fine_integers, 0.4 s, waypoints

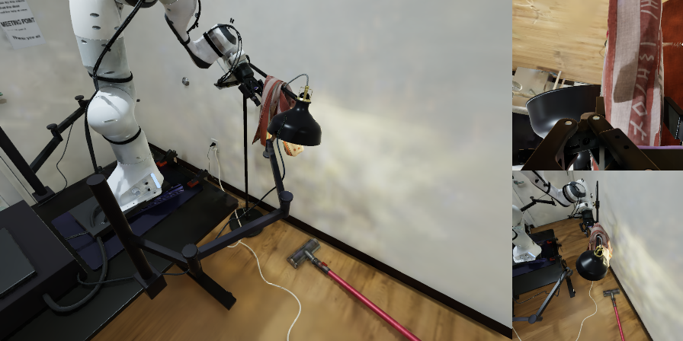R 487 -203 225, -10 -76 -64, 98 2 -18, 57. Camera -330 -782 710, 61 45 -65, 60 -80 0
48744,-20257,22459,16527,18429,-9609,5687

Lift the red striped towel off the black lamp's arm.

48337,-20421,22411,16450,18523,-9648,5725
